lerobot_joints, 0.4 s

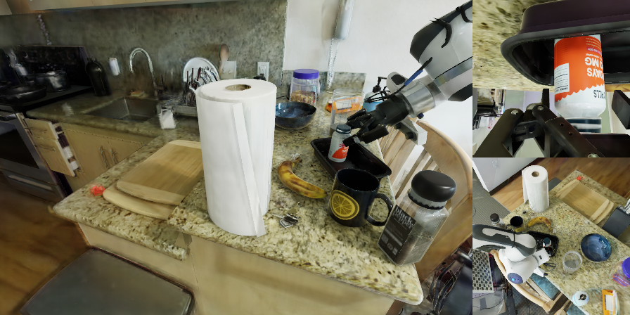R joints 33 -4 -49 -140 78 134 -125, 551 -15 78, 53 61 -59, -75 66 1, 66. Camera 248 589 388, 69 -50 -52, -60 -80 -3
{"j1.pos": 32.9, "j2.pos": -4.0, "j3.pos": -48.9, "j4.pos": -140.5, "j5.pos": 77.9, "j6.pos": 133.9, "j7.pos": -125.5, "grip.pos": 76}

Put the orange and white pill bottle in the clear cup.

{"j1.pos": 31.0, "j2.pos": -9.9, "j3.pos": -41.0, "j4.pos": -138.9, "j5.pos": 47.7, "j6.pos": 144.1, "j7.pos": -95.3, "grip.pos": 76}
